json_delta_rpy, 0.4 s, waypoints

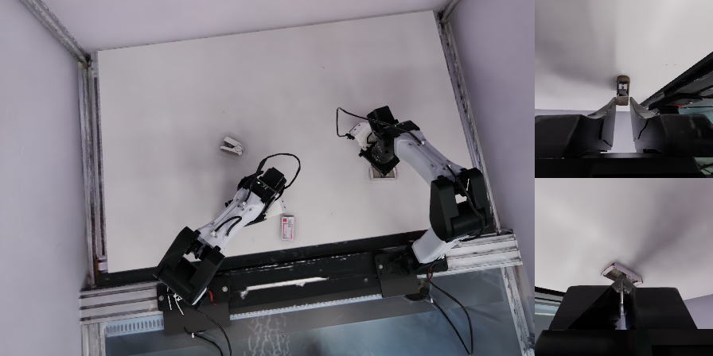R 273 -277 19, -2 0 -100, 60 -80 -1, 0. L 189 179 48, -4 24 -97, -99 -17 0, 22. Camera 61 96 1163, 20 -3 -98, -14 -99 0

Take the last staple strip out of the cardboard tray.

{"right": {"position": {"x": 4.3, "y": 3.1, "z": 1.4}, "rotation": {"roll": -0.3, "pitch": -1.1, "yaw": -25.1}}, "left": {"position": {"x": -4.3, "y": 12.2, "z": -14.1}, "rotation": {"roll": 8.1, "pitch": 1.4, "yaw": 0.8}, "grip": 0.12}}
